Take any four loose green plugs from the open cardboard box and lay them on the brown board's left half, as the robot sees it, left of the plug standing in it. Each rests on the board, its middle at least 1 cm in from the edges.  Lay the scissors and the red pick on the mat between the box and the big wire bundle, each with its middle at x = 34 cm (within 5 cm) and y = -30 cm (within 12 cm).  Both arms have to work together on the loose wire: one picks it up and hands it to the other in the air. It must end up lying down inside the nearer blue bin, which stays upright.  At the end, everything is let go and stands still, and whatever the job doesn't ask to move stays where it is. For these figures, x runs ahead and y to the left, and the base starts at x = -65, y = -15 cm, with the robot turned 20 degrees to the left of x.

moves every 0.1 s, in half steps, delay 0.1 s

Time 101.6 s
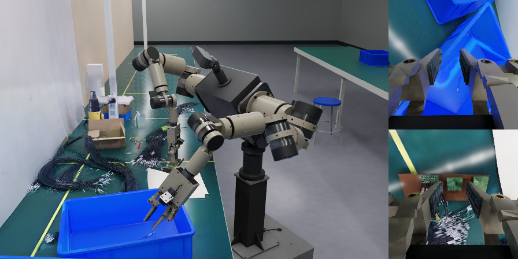C520 R471703694501600500472500404035e441573722 L465662490442582498428450547026e562597530 E479566

R499472498
R501484498
hold
hold
hold
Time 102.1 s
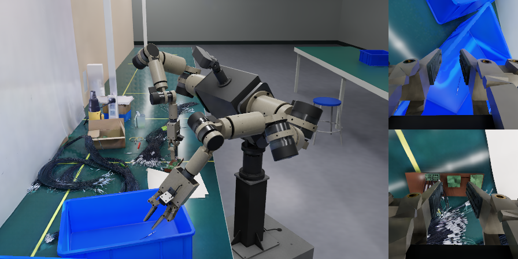C520 R470699694501600500472500404035e439570728 L465662490442582498428450547026e562597530 E479566

hold
R484500500500504500500e493500509
R438494497500514506500e485494525
R380486500499526512500e477486545
R330478513500536516500e471480567
R294466538499546518500e466478586
R278454567498552516500e467478605
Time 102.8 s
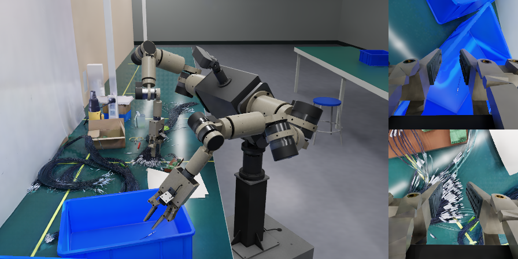C520 R428693700488599501443494418035e433567744 L465662490442582497427450547026e562597530 E479566

R270444604498560514500e470482620
R287442638495560511500e479488627
R308442666492560506500e486496637
R339450688491558504500e495506638
R376462692487554501500e505514630
